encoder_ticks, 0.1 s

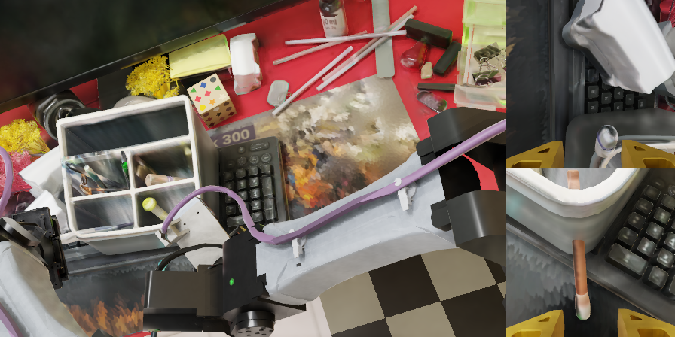R joints 80 120 86 -32 40 45, 190 193 76, 69 19 -70, 39 -91 13, 25. L joints 38 66 47 -38 5 -53, 242 415 139, 48 26 -84, 87 -9 48, 27. Camera -110 45 735, 53 11 -84, -21 -94 -26
2954,3415,3025,1690,2503,2555,25,2475,2799,2583,1611,2107,1446,27

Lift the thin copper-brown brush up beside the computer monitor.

2954,3415,3025,1690,2503,2555,23,2476,2798,2583,1627,2115,1449,26
